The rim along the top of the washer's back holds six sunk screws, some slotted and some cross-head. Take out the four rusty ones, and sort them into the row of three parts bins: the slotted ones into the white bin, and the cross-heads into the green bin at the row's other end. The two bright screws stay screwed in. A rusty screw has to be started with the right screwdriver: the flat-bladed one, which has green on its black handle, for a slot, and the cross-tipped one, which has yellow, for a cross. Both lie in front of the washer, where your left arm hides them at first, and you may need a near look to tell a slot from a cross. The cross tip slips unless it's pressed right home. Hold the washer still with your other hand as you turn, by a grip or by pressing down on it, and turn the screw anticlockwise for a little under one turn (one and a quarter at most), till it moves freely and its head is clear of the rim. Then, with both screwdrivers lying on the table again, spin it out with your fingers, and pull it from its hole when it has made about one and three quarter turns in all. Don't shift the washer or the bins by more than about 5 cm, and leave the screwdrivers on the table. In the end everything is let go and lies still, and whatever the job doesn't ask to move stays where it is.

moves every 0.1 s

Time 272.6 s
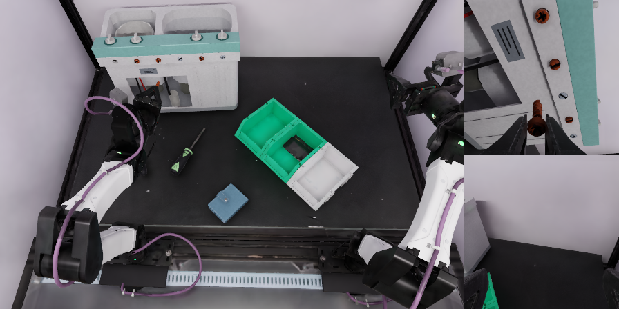C562 R596641376477519595597502523086 L443676395514512598531405507013

L521497507497497516490
L530498507496498517490
L524500507496498515490
L522505508496497516490
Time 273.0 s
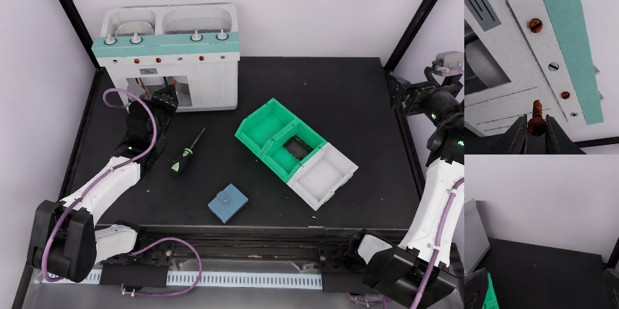C562 R596641376477519595597502523086 L455675395519515597542409506013

L521507508496497517490
L530507508495499518490
L525504507496499515490
L524503508497499516490
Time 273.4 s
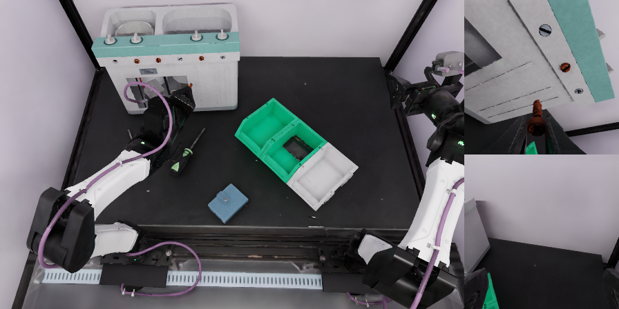C562 R596641376477519595597502523086 L466677394523521595552415506013

L524504508497499517490
L533505508497501519490
L527505507498500516490
L525505507498500517490
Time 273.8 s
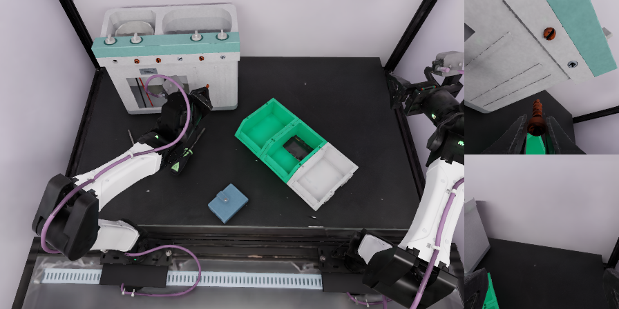C562 R596641376477519595597502523086 L477677394528527592562422504013

L526506508498500518490
L534505508498502519490
L527505507499501516490
L525507507499501517490
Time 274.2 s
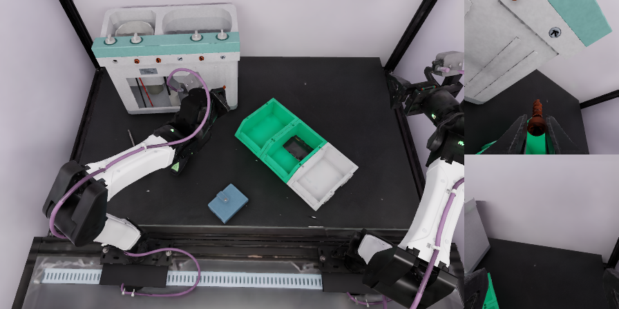C562 R596641376477519595597502523086 L488678394532532589571430500013

L526508507499501518490
L536506508499503519490
L528506506500502516490
L526510506499504518490
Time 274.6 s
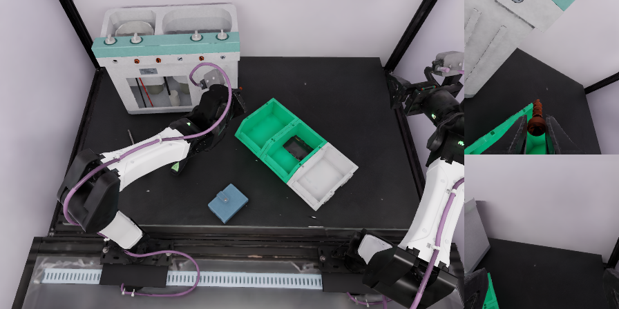C562 R596641376477519595597502523086 L499679394535536586577437495013

L525514507498505521490
L521511508499504519490
L521516505498508520490
L515523503496511522490
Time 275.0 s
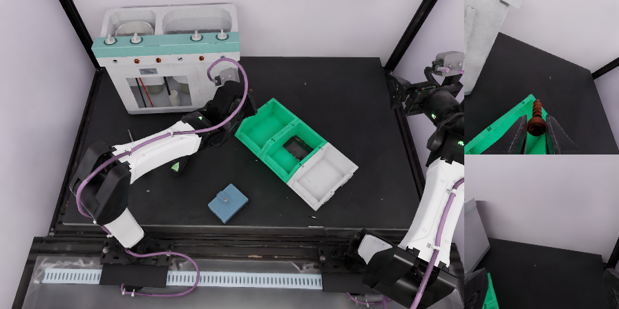C562 R596641376477519595597502523086 L507681395537544582585449489013

L514526505495514524490
L514528505494517524490
L512531504494518525490
L511531503494519525490
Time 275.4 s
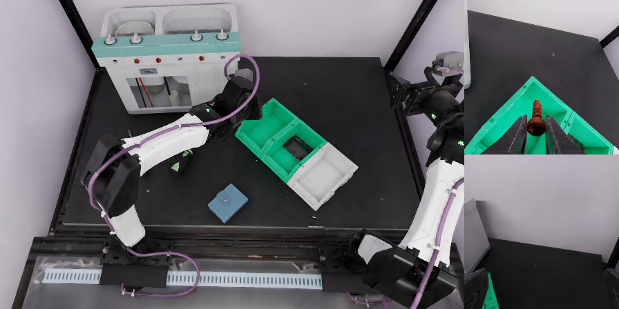C562 R596641376477519595597502523086 L513687394542555572590463476013

L509531504495520525490
L508531504496521524490
L507532504496521524490
L507532504496522523490
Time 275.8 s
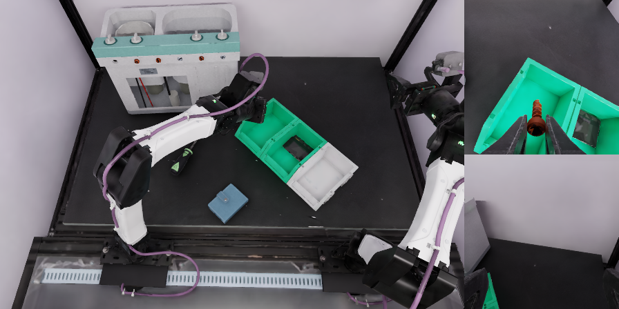C562 R596641376477519595597502523086 L516694394545567560588478458013

L508531504496522523490
L507531503497523523490
L507534503497523523490
L506537503496523523490
